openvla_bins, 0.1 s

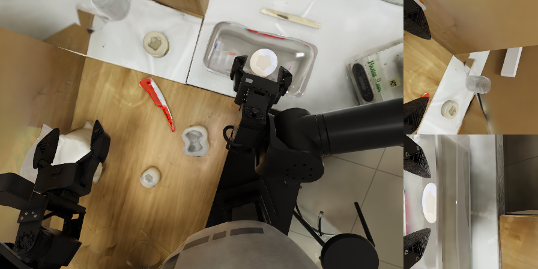R 156 -183 621, 29 -69 67, -94 -32 7, 83. L -270 -28 539, -8 -85 52, 98 -18 -13, 92. Camera 700, -12 11 -99

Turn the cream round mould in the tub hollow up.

128 127 129 130 129 128 227 128 128 128 128 128 128 255
